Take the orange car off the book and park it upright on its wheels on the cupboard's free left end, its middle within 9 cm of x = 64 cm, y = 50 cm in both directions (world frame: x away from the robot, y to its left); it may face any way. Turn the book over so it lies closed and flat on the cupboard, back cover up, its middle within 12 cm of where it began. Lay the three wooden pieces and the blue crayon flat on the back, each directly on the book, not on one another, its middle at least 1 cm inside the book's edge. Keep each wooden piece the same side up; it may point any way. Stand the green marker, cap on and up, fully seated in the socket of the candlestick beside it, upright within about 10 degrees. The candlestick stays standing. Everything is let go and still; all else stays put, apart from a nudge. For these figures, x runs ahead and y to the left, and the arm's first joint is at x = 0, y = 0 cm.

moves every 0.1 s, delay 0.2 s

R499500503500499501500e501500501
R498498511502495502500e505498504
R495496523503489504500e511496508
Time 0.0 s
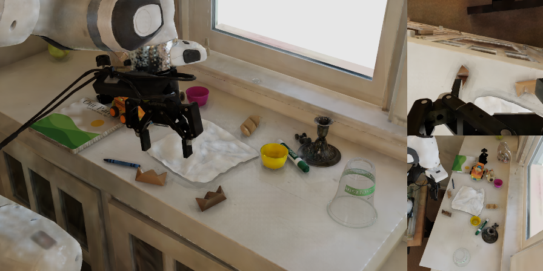C533 R483649458509598485413516547088e415560368

R491493539506482507500e517494513
R488490554508476510500e524492521
R487488565509471512500e530490528
R486487574510467512500e534489535
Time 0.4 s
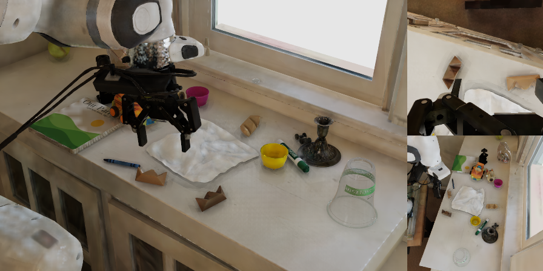C533 R481649464508599489408512538088e417559370

R484486581511464512500e535490541
R481487586512462511500e534492546
R480487588513461510500e531494550
R479488588513461508500e528496553
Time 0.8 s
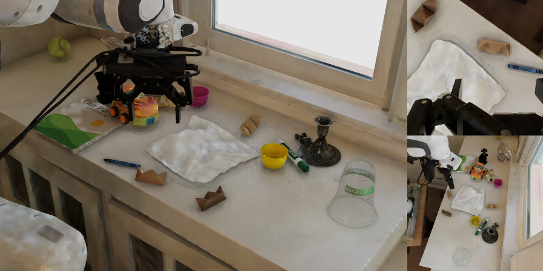C533 R475645484499600501400499506088e424557377

R478489586514462507500e524499553
R478490582514464505500e519501552
R478491576513467503500e515503550
R480493568512471502500e511504546
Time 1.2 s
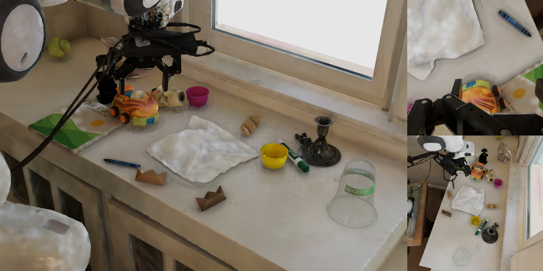C533 R467641508488598513406493467088e431555389

R483494559511475501500e508505540
R487495547509480501500e505505533
R493496534507486500500e504504524
R498497522504492500500e503503516
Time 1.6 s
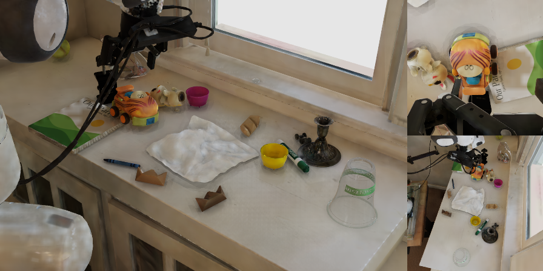C533 R460640526482596520419497441088e434556400

R500497514503495500500
R501497509502497501500
R501497507
R501498506
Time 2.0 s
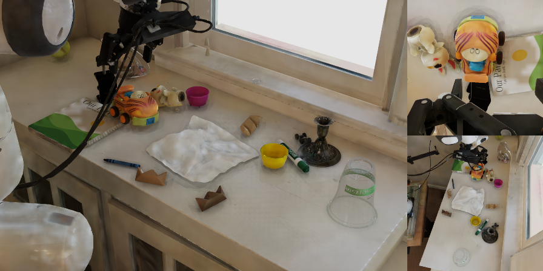C533 R458640531481596522425500434088e435557405

R501498506
R500499505
R500500504
R500500502
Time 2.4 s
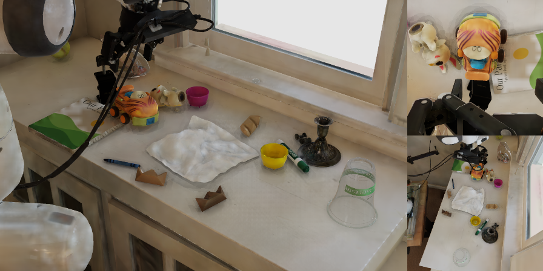C533 R459639532480595523425500433088e435557405

hold
hold
hold
hold
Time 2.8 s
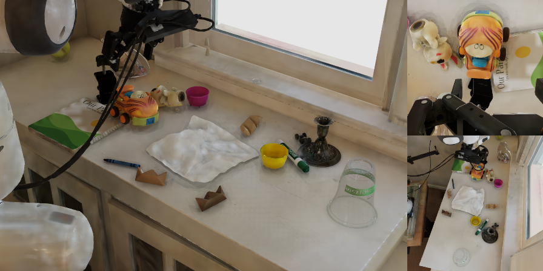C533 R459639533479595523426500433088e435557406

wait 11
R499503500499500500500
R499507502497500499500
R499517507494500498500
R500526513490500497500
R501535519487500496500
R502540524484500494500
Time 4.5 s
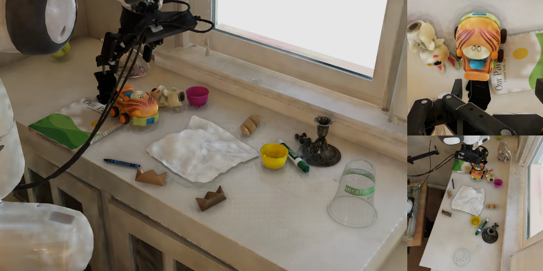C533 R458641533479596520426498432088e435557408

R503541524485500493500
R503540524486501493500
R503537519490501494500
R503532514493502495500
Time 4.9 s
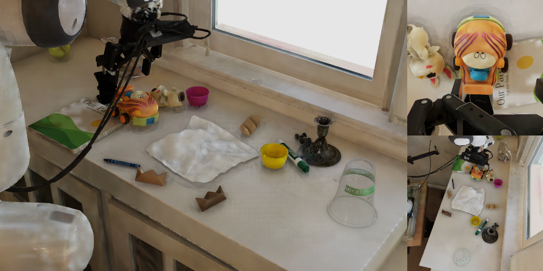C533 R457651537480598507428490431088e435561419

R504522509495502496500
R503517506497502496500
R502514505498502496500
R502513504499502496500
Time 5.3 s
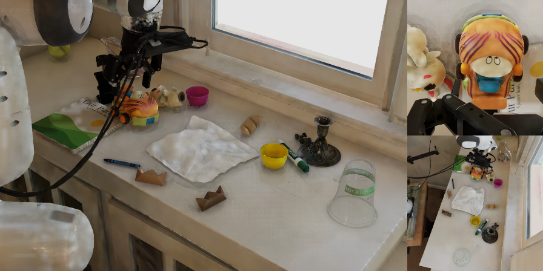C533 R456661540481598501428487432088e436565428

R501514504500502496500
R502513505500502496500
R502514505500502496500
R501515505501502496500
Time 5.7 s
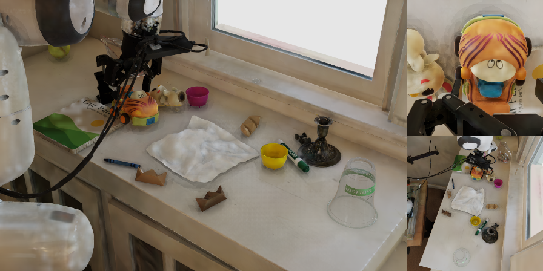C533 R456663540481598499428486432088e436565429

R501516505501502496500
R501514505501502496500
R501511504501502496500
R501509504501502496500
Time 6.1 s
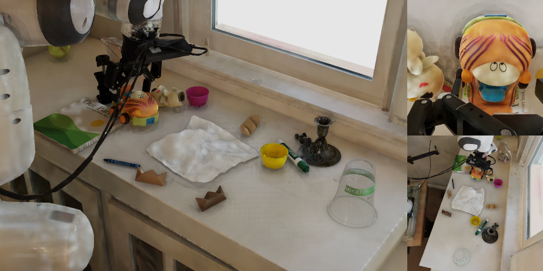C533 R456665540482598499428486432088e436566430

R502507504501502496500
R502507504501502496500
R502507504501502496500
R502506502501502497500
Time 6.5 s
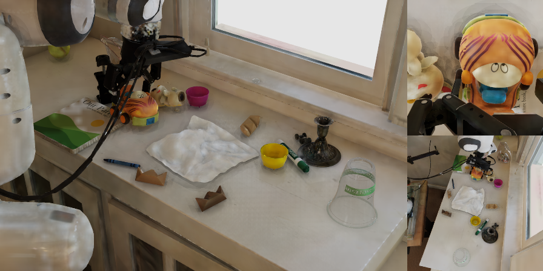C533 R456666540482598499428486432088e435566431

R501504501
R502502500
R502500499
R502499499
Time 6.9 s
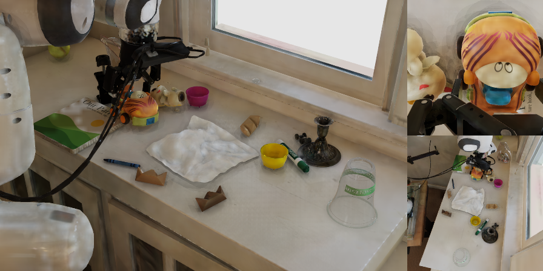C533 R456668541485599500427488433088e435566431

hold
hold
hold
hold
hold
